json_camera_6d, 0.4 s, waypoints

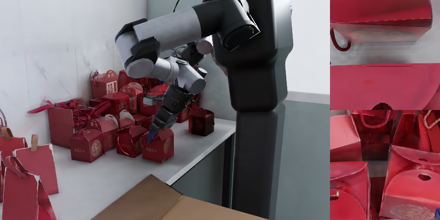R 11 -139 1481, -62 48 62, 59 -23 78, 103. L -36 108 1182, -44 76 47, 52 -21 83, 87. Camera 483, 0 -97 -25
{"right": {"position": [0.011, -0.139, 1.481], "rotation": [-0.513, -0.847, 0.142, 0.589, -0.227, 0.775], "gripper": 0.103}, "left": {"position": [-0.036, 0.108, 1.182], "rotation": [-0.732, -0.611, 0.302, 0.520, -0.213, 0.827], "gripper": 0.087}}

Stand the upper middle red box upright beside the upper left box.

{"right": {"position": [0.002, -0.132, 1.462], "rotation": [-0.532, -0.833, 0.150, 0.579, -0.230, 0.782], "gripper": 0.103}, "left": {"position": [-0.035, 0.110, 1.183], "rotation": [-0.735, -0.611, 0.295, 0.516, -0.221, 0.828], "gripper": 0.102}}
